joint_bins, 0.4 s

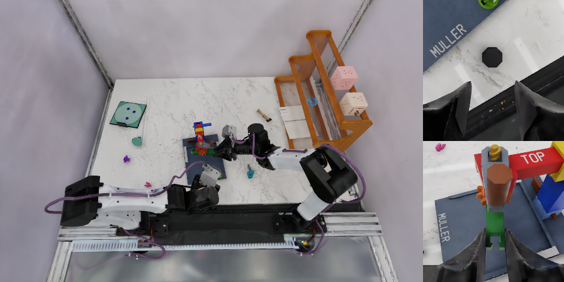R joints 33 94 39 34 -46 -16, 268 14 110, 14 96 -24, 99 -14 0, 20. L joints -81 70 35 -22 -32 -41, 108 54 62, 58 -37 -72, -52 -86 2, 48. Camera -167 28 953, 50 0 -87, -1 -100 -1

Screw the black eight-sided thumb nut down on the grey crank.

128 128 128 128 128 128 0 128 129 129 127 127 128 141
